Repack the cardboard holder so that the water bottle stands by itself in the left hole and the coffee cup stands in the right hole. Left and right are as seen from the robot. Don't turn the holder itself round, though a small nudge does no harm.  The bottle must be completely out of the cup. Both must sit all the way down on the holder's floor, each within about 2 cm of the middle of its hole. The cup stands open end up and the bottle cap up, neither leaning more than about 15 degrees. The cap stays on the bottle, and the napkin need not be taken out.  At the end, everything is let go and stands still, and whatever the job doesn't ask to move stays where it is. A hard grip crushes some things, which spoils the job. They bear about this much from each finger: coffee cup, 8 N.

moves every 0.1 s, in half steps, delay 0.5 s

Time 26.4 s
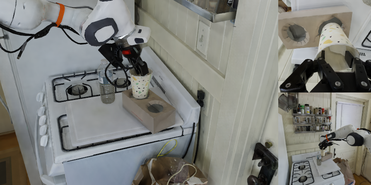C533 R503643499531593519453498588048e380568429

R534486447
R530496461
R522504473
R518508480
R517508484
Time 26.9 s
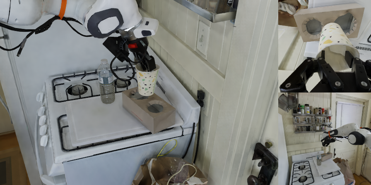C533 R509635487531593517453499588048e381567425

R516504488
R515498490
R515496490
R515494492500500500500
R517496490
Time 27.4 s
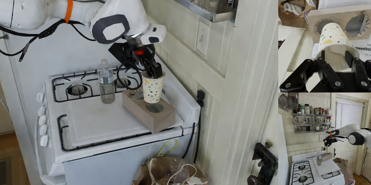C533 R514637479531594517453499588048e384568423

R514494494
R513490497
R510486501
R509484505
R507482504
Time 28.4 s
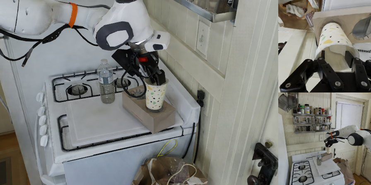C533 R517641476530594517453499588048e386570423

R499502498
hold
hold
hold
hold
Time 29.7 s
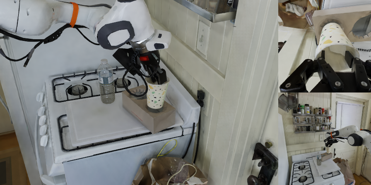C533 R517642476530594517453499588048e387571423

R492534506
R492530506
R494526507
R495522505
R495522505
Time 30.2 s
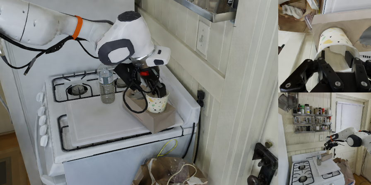C533 R518655475530594517453499588048e388574424

R495520505
R495520505
R494514507
R492510506
R492506506
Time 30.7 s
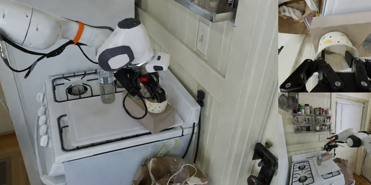C533 R518660475530594517453499588048e389575424

R493502504
R493502504
R493502504
R491502504
R489500501
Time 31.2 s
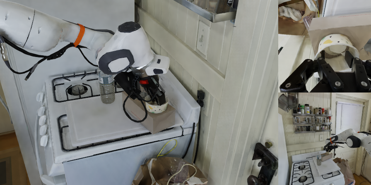C533 R518663475530594517453499588048e389576424

R488500499
R488500497
R490500497
R495500496
hold
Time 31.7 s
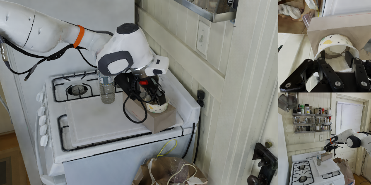C533 R518663476532593518453499588048e389576425

hold
hold
hold
hold
hold
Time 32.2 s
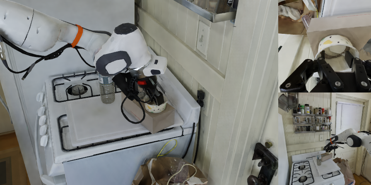C533 R516663476532593518453499588048e388574424

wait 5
R501498502500500500484
R501498502500500500484
R501498502500500500486
hold
hold
R500500500
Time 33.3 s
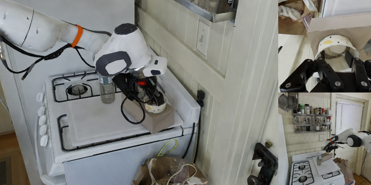C533 R517663476532593518453499588046e388574424

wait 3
R500474500
R500448500
R498410499
R496380499
R477364506
R461362514499502498500
R441392525499502498529
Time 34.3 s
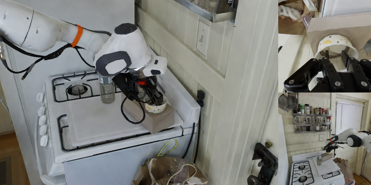C533 R517662476532593519453499588032e388574424

R426422533497504497529
R415452534497506497526
R410468533497508497516
R408472530499508496507
R411468527500508494500
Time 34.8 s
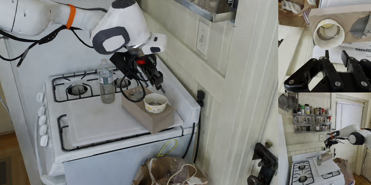C533 R515640478532592521451497587034e383567422

R411468527500508494500
R409470526500508492500
R411472529502508492500
R411478529502508492500
R410482531502508494500
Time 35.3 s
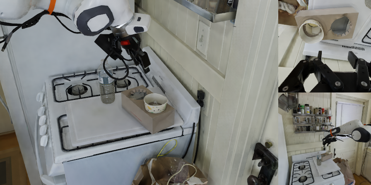C533 R500629489533592521449498586061e372558421

R412484531502508494500
R412490533502508494500
R412492533504508495500
R417496530504508495500
R438498520504508495500
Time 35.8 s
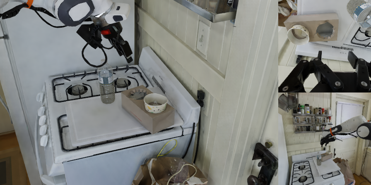C533 R486624496535591521449499586061e362551420

R448498516503508497500
R456500515503508497500
R461500514503506497500
R465500515504506495500
R470498512504506495500
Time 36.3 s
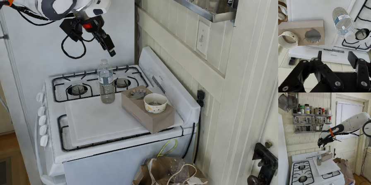C533 R470622504536591520450500587061e354547418

R474498509504506495500
R477498508505506497500
R479498509505506497500
R481498509505506497500
R481498509504506495500
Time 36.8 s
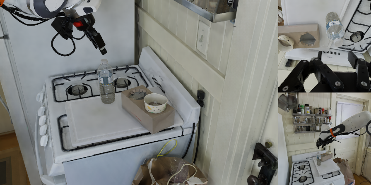C533 R462622507536591520450501587061e351546417

R486498506504506495500
R491498504504508495500
R496498501505506497500
R498498499505506497500
R498498499505506497500
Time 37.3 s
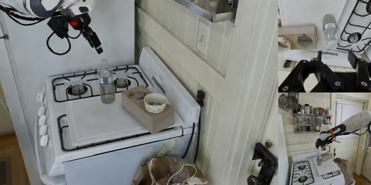C533 R458622509536591520450500587061e349545416

R498498499505506497500
R498498499503506497500
hold
hold
hold
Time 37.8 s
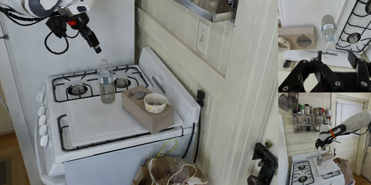C533 R457622510537591520451501587061e349545416

hold
hold
hold
hold
hold
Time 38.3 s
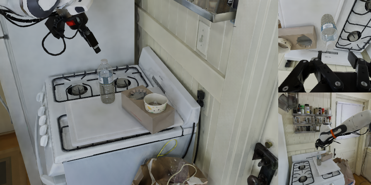C533 R457622510538590521453500588061e348545415

R512526508
R524546511
R531560515
R532562518
R532556519
R529544516502500501500
R527534516
R525526513
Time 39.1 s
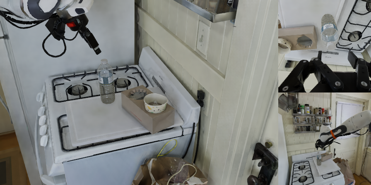C533 R458624510539590521453500588061e348545416

R523524513
R523522515
R523522515
R523524515
R523518513
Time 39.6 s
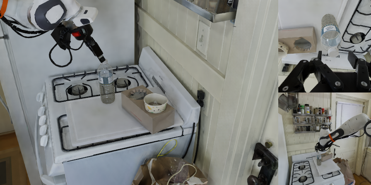C533 R461633511539590520453500588061e352547420

R521514512
R520508512
R520504512
R520504512
R520504512
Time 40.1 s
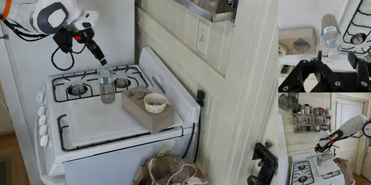C533 R462636512539590520453501588061e353548421

R516506511
R512506508
R505504505
hold
R496498501
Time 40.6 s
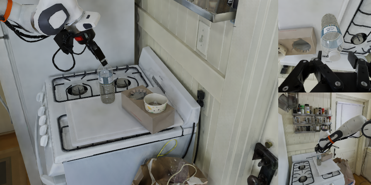C533 R463637512539590521453500588061e354548422

R494496498
R495498496
R495498495
R495498495
R495498495
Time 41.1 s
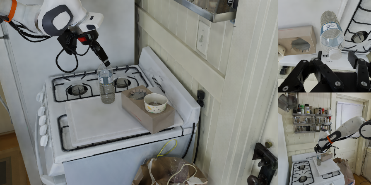C533 R465638514539590521454499589061e356550423

R495498496
R495498496
R495498496
R495498496
R495498496
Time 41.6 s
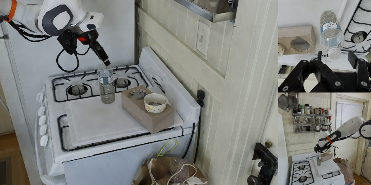C533 R465638514539590521453499588061e356550423

R497498497
R497500497
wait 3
R499502498500500500460
R498502499500500500460
R498500499500500500460
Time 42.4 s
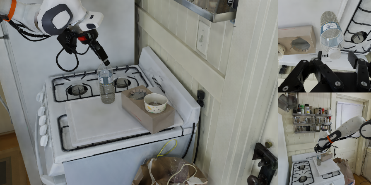C533 R465637514538590521453499588061e356550423

R498500499501500498460
R500500500501500498461
R500498500501500498471
R500500500501500498471
R501500502501500498471
hold
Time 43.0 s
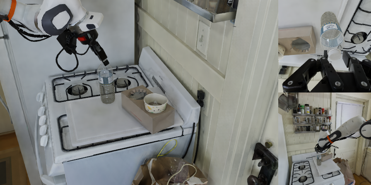C533 R464637513538590521453499588028e356550423

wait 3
R502456501
R502414501
R502372499
R505342497
R533346486
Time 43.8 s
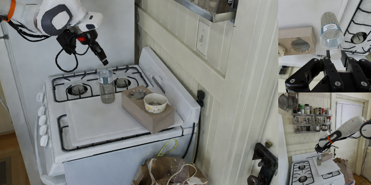C533 R464637513538590521453499588028e355549422

R560362478
R585410470
R601452466
R606480470
R608496477
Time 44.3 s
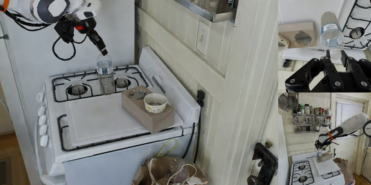C533 R464623513540589521454499589028e353547420

R605498482
R597494488
R580490496
R566496500
R555502503
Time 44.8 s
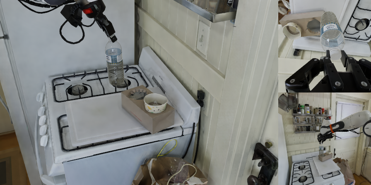C533 R478609503540589521454500589028e356548418

R549506503
R545506504
R540504505
R538502505
R536500506
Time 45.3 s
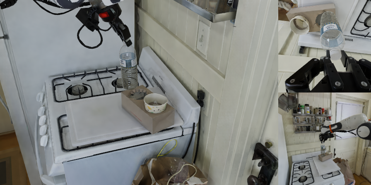C533 R490611499540589520454500589028e363552421

R536498506
R536498506
R531496507
R527494508
R522492510
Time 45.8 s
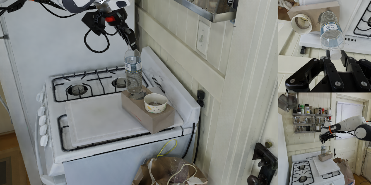C533 R493613497540590520454501589028e366554422

R520490512
R520490512
R520490512
R518488509
R516486509
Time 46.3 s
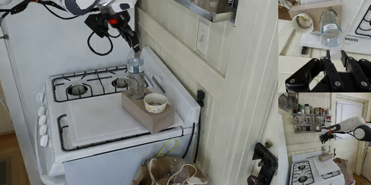C533 R496615496539590520454501589028e367555423

R510484507
R505486505
R499492502
R498496499
hold
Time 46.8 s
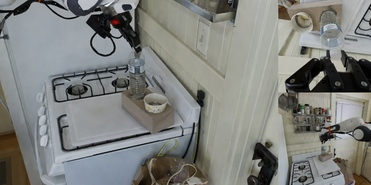C533 R497615497539590521453500588028e369556424

R496502499
R496502499
R495522496
R493542496
R493568496
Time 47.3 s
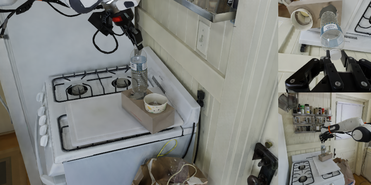C533 R499613498539590521453500588028e370558424

R494582498
R498568501
R497562503
R495550503
R495542503
R493536502
R495530503
R495526503
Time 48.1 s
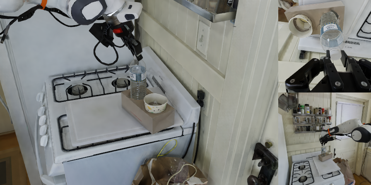C533 R498625497537591520453500588028e371558425

R495522503
R495520503
R495520505
R495520505
R495516505
